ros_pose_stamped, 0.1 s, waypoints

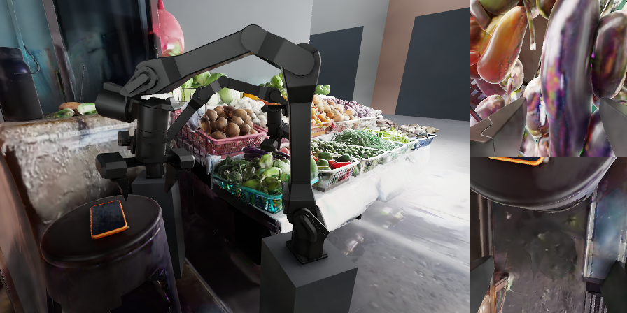R -191 -21 115, -12 18 -98, 99 -10 -14, 86. L 404 26 64, 30 9 -95, -93 -20 -32, 47. Camera -388 -464 343, 70 64 -32, 67 -74 -1
right_pose: {position: {x: -0.1907, y: -0.0212, z: 0.1154}, orientation: {x: -0.742, y: -0.662, z: -0.016, w: 0.108}}
right_gripper: {position: 0.0860}
left_pose: {position: {x: 0.4040, y: 0.0265, z: 0.0639}, orientation: {x: -0.770, y: 0.618, z: -0.093, w: 0.130}}
left_gripper: {position: 0.0472}

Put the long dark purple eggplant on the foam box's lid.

right_pose: {position: {x: -0.1913, y: -0.0208, z: 0.1147}, orientation: {x: -0.741, y: -0.662, z: -0.015, w: 0.109}}
left_pose: {position: {x: 0.4074, y: 0.0274, z: 0.0545}, orientation: {x: -0.770, y: 0.617, z: -0.096, w: 0.130}}
left_gripper: {position: 0.0471}
